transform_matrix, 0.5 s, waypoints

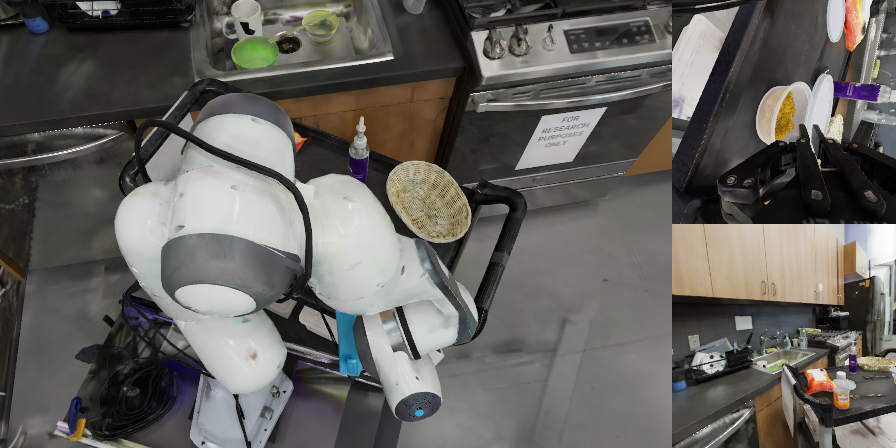R 217 -217 87, 77 28 -58, 54 19 82, 11. Camera -230 -234 1078, 49 12 -86, 24 -97 0
matrix: -0.343 0.543 0.766 0.217 0.939 0.195 0.283 -0.217 0.004 0.817 -0.577 0.087; gripper: 0.011

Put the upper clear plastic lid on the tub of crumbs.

matrix: -0.330 0.498 0.802 0.205 0.944 0.181 0.277 -0.229 -0.007 0.848 -0.530 0.096; gripper: 0.000
